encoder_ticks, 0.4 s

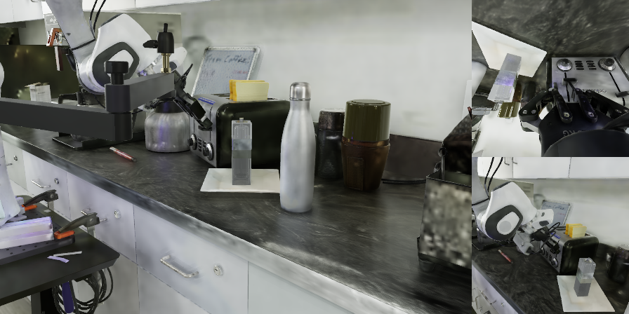R joints 3 -1 -33 -158 -20 199 10, 499 -214 135, 63 -22 -75, 34 94 0, 31. Camera -230 -1085 332, 67 69 -25, 72 -70 0
2085,2039,1676,252,1823,4311,2163,31

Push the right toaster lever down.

2076,2092,1676,261,1791,4356,2201,30
